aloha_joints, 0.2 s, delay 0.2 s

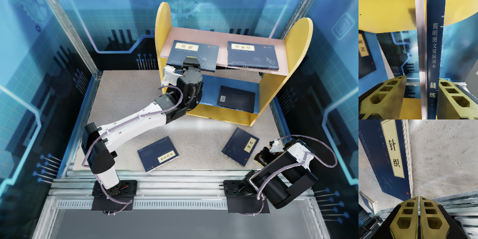R joints -54 69 32 -61 -21 -19, 121 -373 42, 21 31 -93, -56 -74 -37, 0. L joints -55 102 95 2 -50 -91, 394 -41 394, 99 -8 -6, 5 -8 100, 45. Camera -113 1 849, 50 0 -86, 0 -100 -1
[-0.961, 1.785, 1.665, 0.027, -0.880, -1.584, 0.48, -0.950, 1.207, 0.564, -1.060, -0.360, -0.326, 0.00]

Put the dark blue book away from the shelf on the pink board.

[-0.962, 1.790, 1.667, 0.105, -0.865, -1.584, 0.49, -0.950, 1.208, 0.564, -1.060, -0.360, -0.326, 0.00]
